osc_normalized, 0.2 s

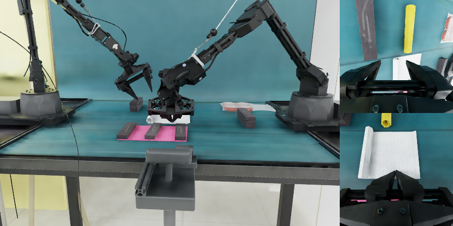R 5 -3 15, 72 2 -69, 2 -100 0, 0. L 163 124 80, 22 -46 -86, 4 -88 48, 62. Camera -936 -62 265, 97 7 -23, 7 -100 0

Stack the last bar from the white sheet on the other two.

[0.012, -0.091, 0.071, -0.002, -0.013, 0.188, 1.00, -0.157, -0.106, 0.009, -0.283, 0.009, 0.012, -0.98]
